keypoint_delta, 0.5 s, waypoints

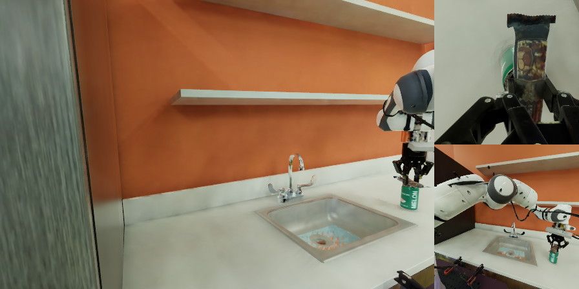R 815 295 868, -1 100 -1, -98 -1 20, 32. Camera 415, 0 13 99, 100 3 0

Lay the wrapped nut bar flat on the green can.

R500501501541500494463500510
